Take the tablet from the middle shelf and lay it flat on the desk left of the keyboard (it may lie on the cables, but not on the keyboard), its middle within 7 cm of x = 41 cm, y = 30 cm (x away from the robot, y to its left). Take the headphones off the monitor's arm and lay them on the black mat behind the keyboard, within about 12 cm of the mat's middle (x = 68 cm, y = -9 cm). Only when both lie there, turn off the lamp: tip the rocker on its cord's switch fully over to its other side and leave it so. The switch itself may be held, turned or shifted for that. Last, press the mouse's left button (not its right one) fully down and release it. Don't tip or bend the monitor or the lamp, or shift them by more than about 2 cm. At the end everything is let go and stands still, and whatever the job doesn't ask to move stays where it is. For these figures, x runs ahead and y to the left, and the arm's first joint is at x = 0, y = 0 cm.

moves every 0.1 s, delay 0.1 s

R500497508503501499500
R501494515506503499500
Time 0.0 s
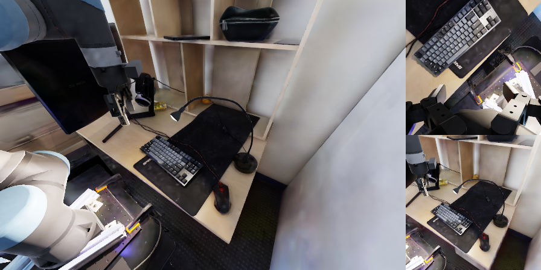C540 R432558347499600498522498402085

R501490529512505498500
R502485540517507497500
R502480555524510495500
R503476566530512494500
R503471576536515493500
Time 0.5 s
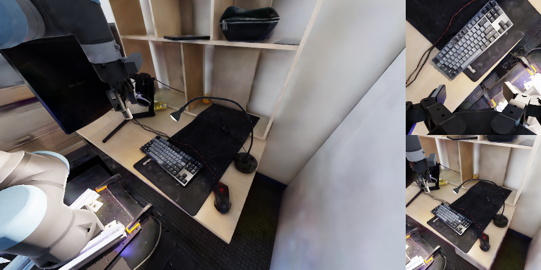C540 R433554358503599514515514402085

R503468583540516492500
R502467587543517492500
R502465589544518491500
R501465589545518491500
R501466588545518492500
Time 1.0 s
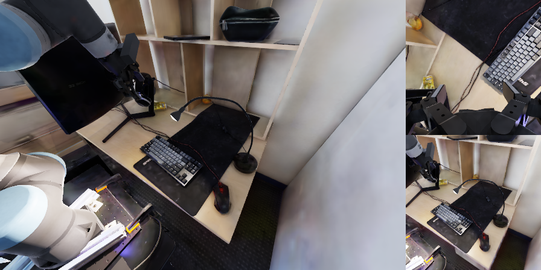C540 R435543383519583552502553415085

R501466588545517492500
R500467587545517492500
R500467588546517492500
R500467588546518492500
R500468586544517493500
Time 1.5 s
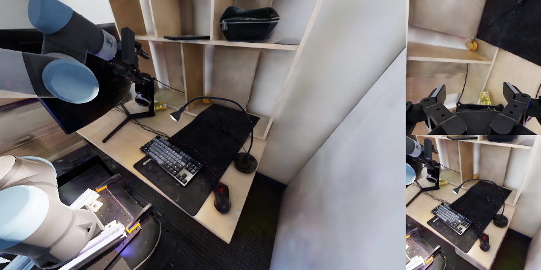C540 R437532410539549578497586449085

R500469583543517493500
R500472575538515494500
R500475568534513495500
R500481556527510496500
R500485547522508497500
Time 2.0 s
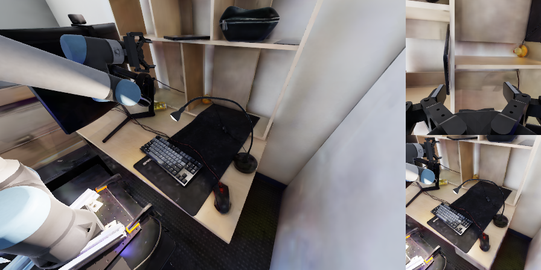C540 R438522434554512583498599487085

R500492532515506498500
R499496520509504499500
R499500511505502499500
R499502506
R500502503
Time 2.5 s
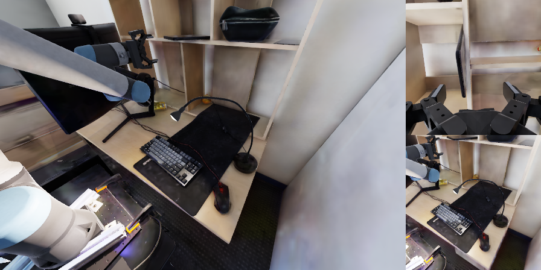C540 R438519441558500581500600500085

R500503502
R500503501
R500502501
hold
hold
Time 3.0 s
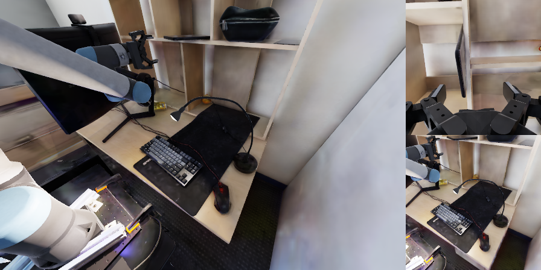C540 R438520442558499581500600501085

hold
hold
R504496506499503501460
R507493512499506500460
R514487523500512500460
R519482532500516500490
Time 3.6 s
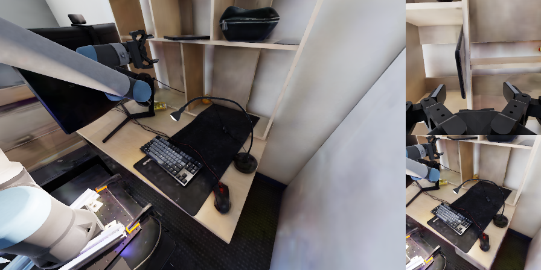C540 R439519444561500580500600500073

R525479541500520500472
R529477548500521500486
R531480550500518500500
R532484551500515500500
R531489549500510500500
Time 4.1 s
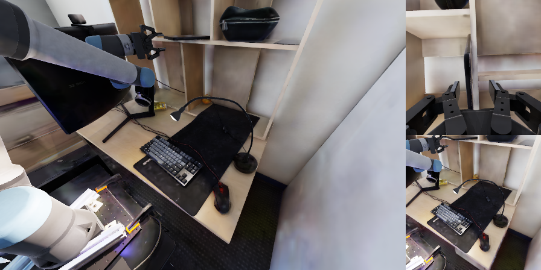C540 R447513457575500566500600500044

R531494547500506500500
R529497544500503500500
R527499541
R521500530
R515501520
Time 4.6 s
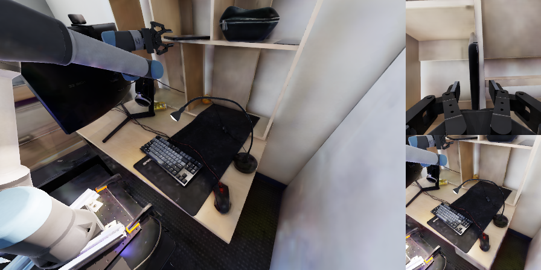C540 R455511470578500563500600500044

R509501511
R505501505
R503501502
hold
hold
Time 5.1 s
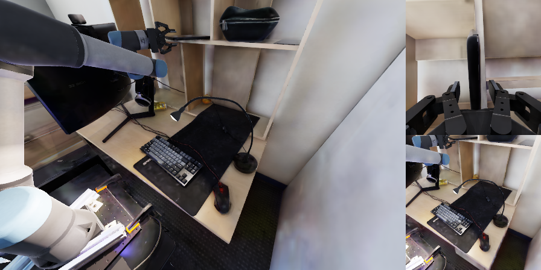C540 R458511473578500562500600500044

R499500498
R499500498
R498500498
R499499498
R499498498
R499497498
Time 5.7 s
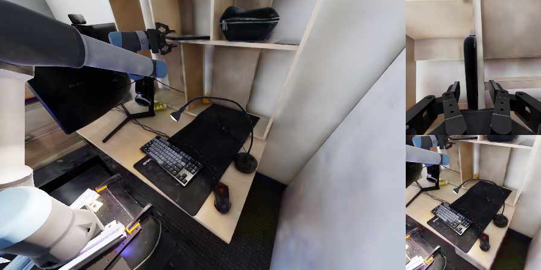C540 R458512473578500562500600500044

R499497499
R499497499
R499498500
hold
hold
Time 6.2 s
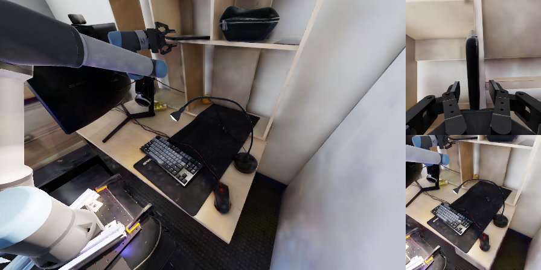C540 R458511473578500562500600500044

hold
R500499500500500500460
R500499500500500500460
R500499500500500500460
hold
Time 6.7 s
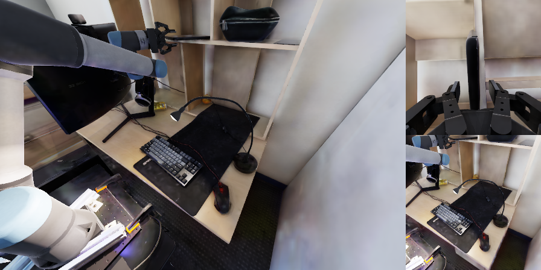C540 R458511473578500562500600500038

R500499500500500500468
R500499500500500500482
R500499500500500500487
R500499500500500500487
R495493492500500500487
R491486483
R480486462
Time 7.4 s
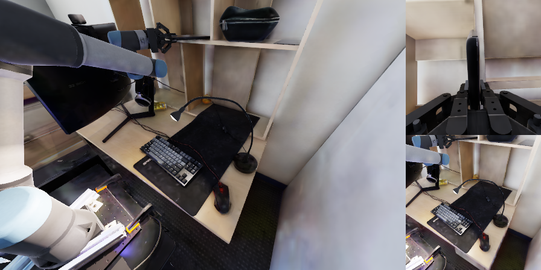C540 R457511472578500562500600500013

R471489443
R463492426
R457495413
R453497406
R451498402
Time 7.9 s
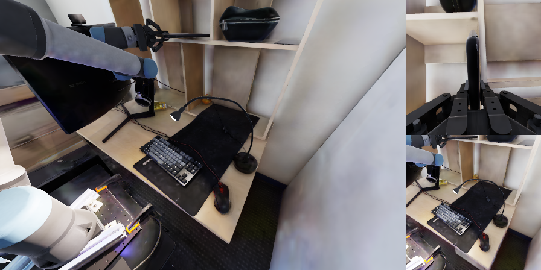C540 R448508453578500562500600499013

R451505400500500501490
R452512400499499501490
R458532407498497503490
R464550414496495505490
R471569426495493507490
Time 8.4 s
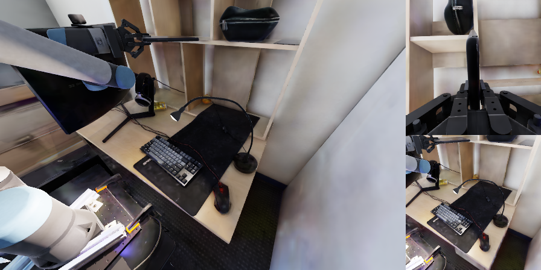C540 R434512425577503563498600498013

R477583435494491509490
R480591442493490510490
R481596446492490511490
R476598451492490511490
R471598455492490511490
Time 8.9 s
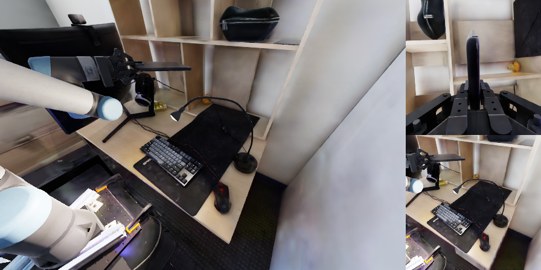C540 R427538407570515570489599490013

R462597462492490510490
R455596468493490510490
R446594476493491509490
R439592483493491509490
R431588489493492509490
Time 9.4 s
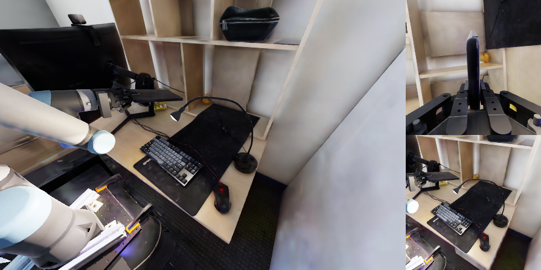C540 R414566397560527575481596481013

R426584494493492508490
R422582498494492508490
R421580500494493507490
R430579500495494506490
R441577500496495505490
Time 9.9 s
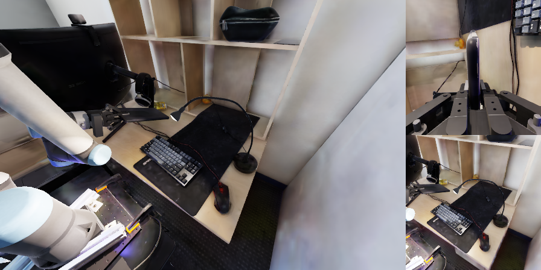C540 R392591397551537577475593473013

R458570500497496504490
R473563499498498502490
R485546499
R492531499
R497518499
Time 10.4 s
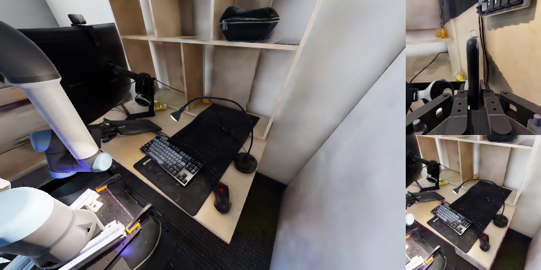C540 R382609397548540578473591469013

R499509499
R500505499
R500503499
R500502499
hold
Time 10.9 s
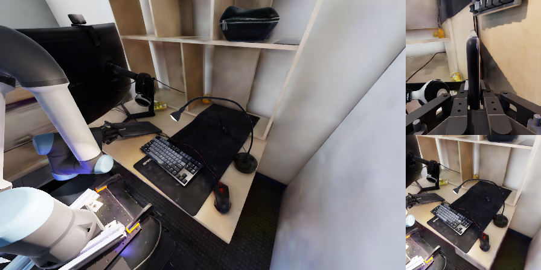C540 R381611397548540578473591469013

hold
hold
hold
hold
R499505499497500503540
R498511498494500505540
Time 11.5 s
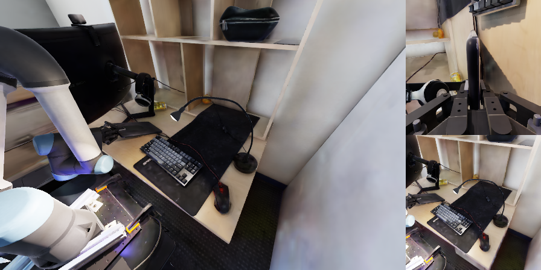C540 R381611397548541578473591469013

R497518496491500508540
R497523495489500510540
R496527494488500511540
R496528494487500512533
R494528491487500512519
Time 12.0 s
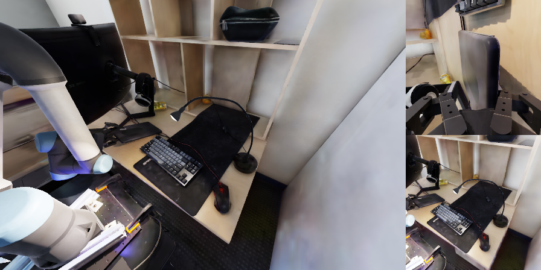C540 R380617396544552573465585461053

R492526489486500512517
R487520483488500511509
R483514479489500509500
R479508475491500508500
R477504472492500507500
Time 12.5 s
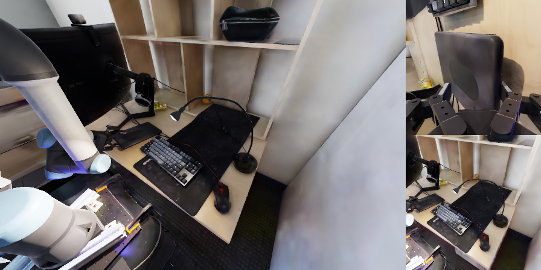C540 R377624392538565566456575451070

R479489475494500506500
R482474479495500505500
R487464485496499503500
R492458490497499502500
R495467493
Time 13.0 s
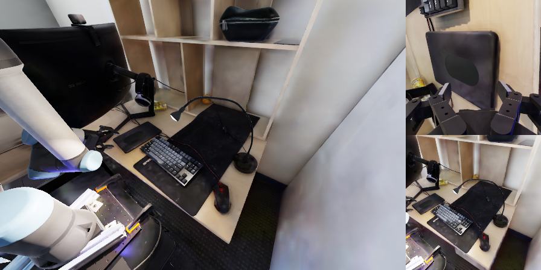C540 R372618386534570563452570447070

R497477495
R498487496
R499494497
R499498498
R499500498
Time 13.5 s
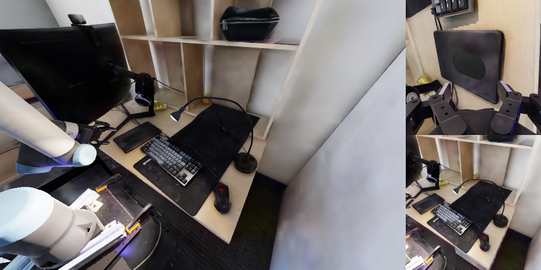C540 R371612386534571562452570446070

R499501498
hold
hold
hold
hold
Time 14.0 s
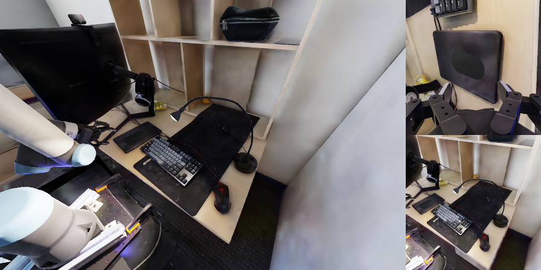C540 R371612385533571562452569446070

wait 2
R503493503500497498500
R505486505500494496500
R508474510499488493500
R512464513498484490500
R516451518497477487500
R519440522496472484500
R522429527496467480500
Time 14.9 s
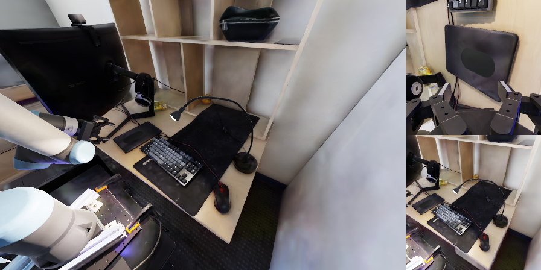C540 R374603388529570565468572438070

R524421529495463478500
R526417532495460476500
R527415534495459475500
R528418539495458475500
R528421543495458475500
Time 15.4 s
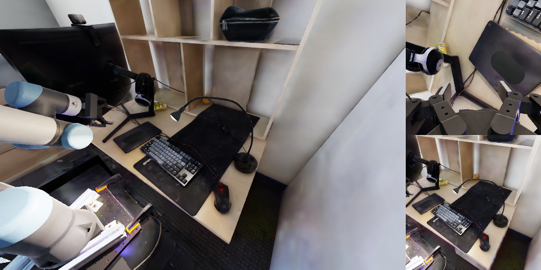C540 R381580398518568571512570429070

R528427549495458475500
R528433554495457475500
R528441561495457475500
R528447566495457475500
R528455571495457475500
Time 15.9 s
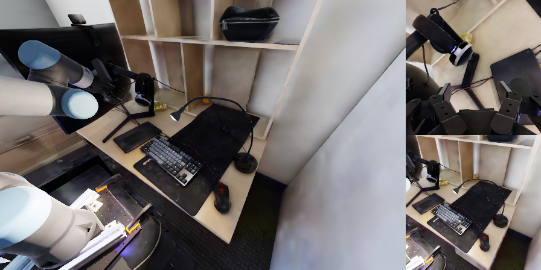C540 R388561414504570571559556442070

R528461575495458475500
R527467575495459476500
R526470574495460477500
R524474568495464479500
R522478561496468481500
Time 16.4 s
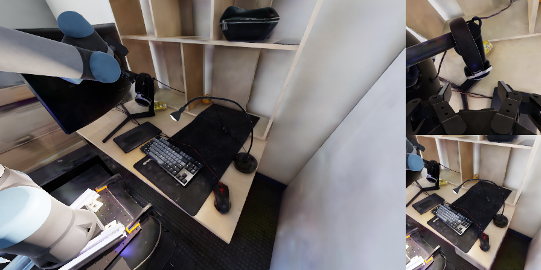C540 R396550436492574566589535472070

R518482551496474485500
R515486542497479488500
R511490529498486492500
R507494518499491495500
R504497510499495497500
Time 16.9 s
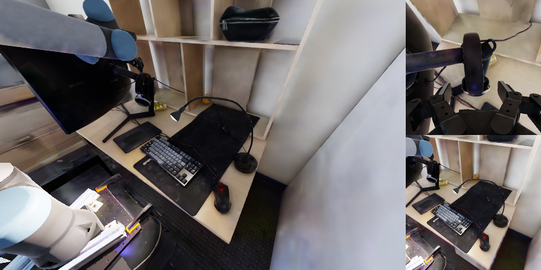C540 R400545448487578562597522493070

R503499506499497498500
R502500503
R501500502
R501500502
hold
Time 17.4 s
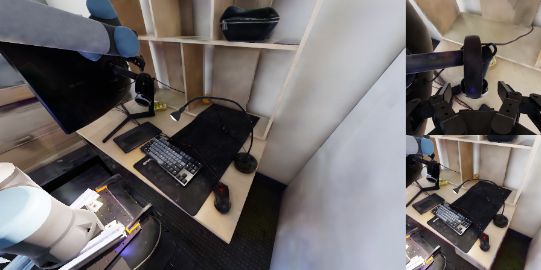C540 R401544450487578561598520495070

hold
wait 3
R498509506
R496518513
R494529521
R492538528499500499500
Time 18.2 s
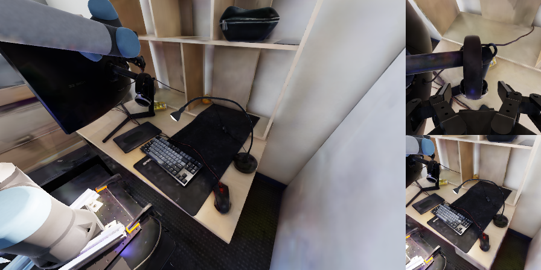C540 R400547452487578561598520495070

R492542530
R492542531
R493539530
R494536528
R496526521
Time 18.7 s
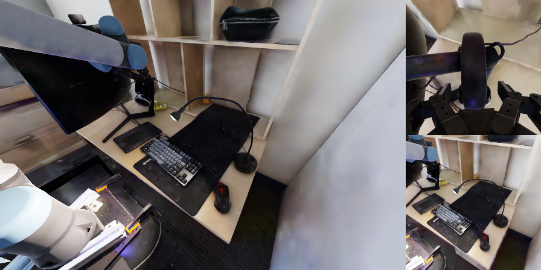C540 R398559461488579560598519495070

R497517514
R498509508
R499504504
R500501502
hold
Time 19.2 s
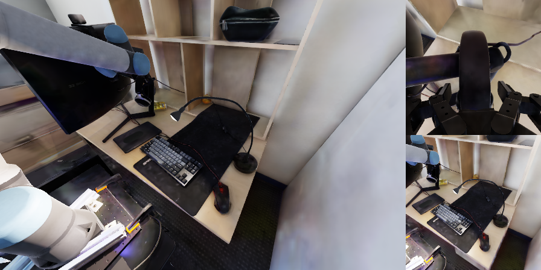C540 R397564464488579560598519495070

hold
R501498499
R501498498
R501498498
R500498498
R500498499
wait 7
R500501500500500500460
R500501500500500500460
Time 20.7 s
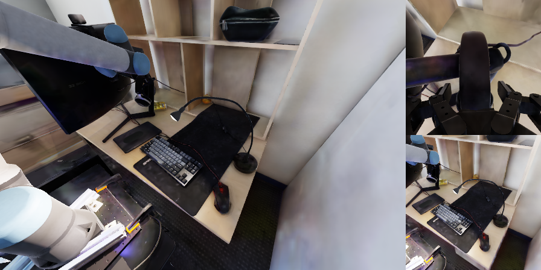C540 R397563464488579560598519495070

R500501500500500500460
hold
R500500500500500500460
R500500500500500500460
R500500500500500500461
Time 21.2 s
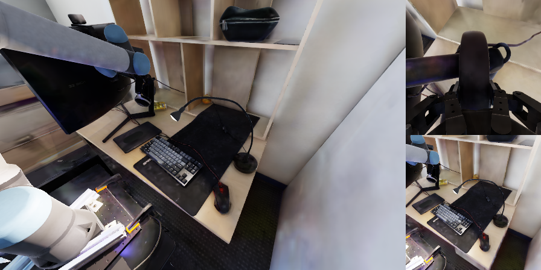C540 R397563464488579560598519495039

R500500500500500500461
R502491502500500500461
R504481504
R506469505
R508458507
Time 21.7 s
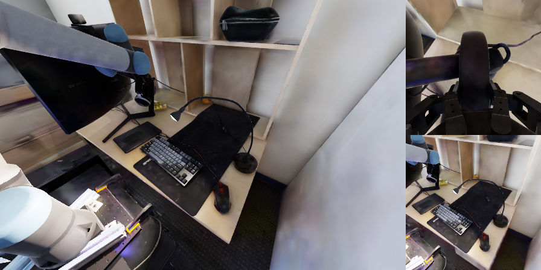C540 R398562465488579560598519495039

R510449505
R511443504
R511438500
R511435498
R512432494
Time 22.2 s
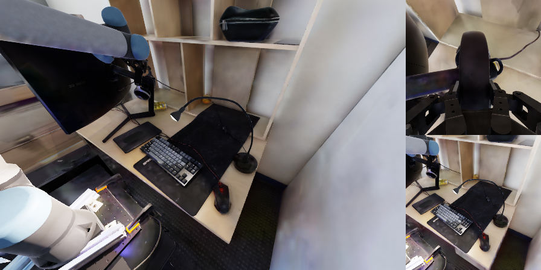C540 R401547466487580559598519495039

R512430491
R512428489
R512427487
R516427482500501498490
R520427477500501497490
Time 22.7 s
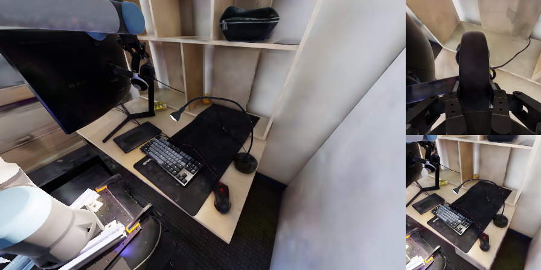C540 R404528463487580559598519495039

R534447463497504492490
R547466450495506488490
R559491438492509484490
R566509430490510481490
R570526427488512478490
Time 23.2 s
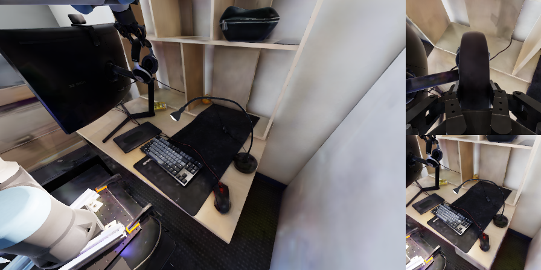C540 R417517450499583556599508489039

R572537427486513476490
R571549431485514474490
R570557435484516472490
R567567442483517469490
R564573448482518467490
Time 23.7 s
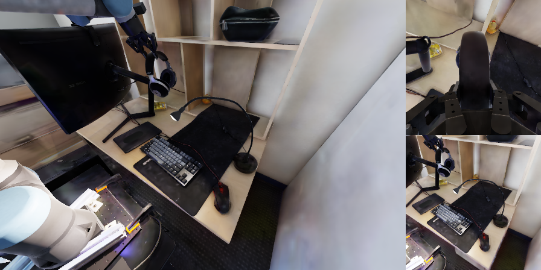C540 R438532429529587540595480476039

R561578453481518466490
R559582457481519465490
R558585459480519465490
R557586460480519464490
R556587460479520464490
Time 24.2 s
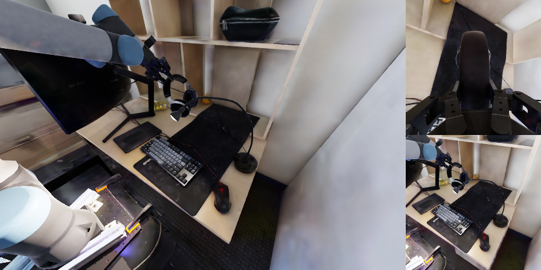C540 R457556416564576515575443467039

R555587460479520464490
R551585462481518467490
R547583464482517469490
R539580470486513475490
R532577474488511480490
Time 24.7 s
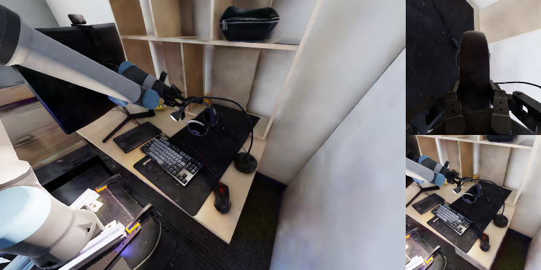C540 R473581405586549488544416469039

R524571480492508486490
R518566484494505491490
R513558488496503495490
R509553491498502497490
R506538494
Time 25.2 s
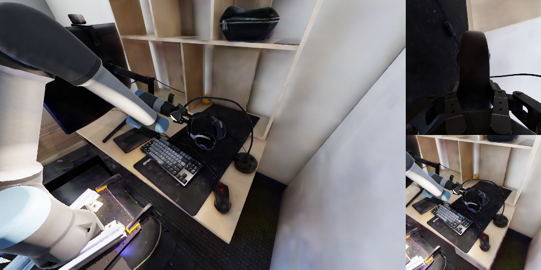C540 R479601400590538479532409473039

R504526496
R502515498
R502508499
R501504499
R501502500
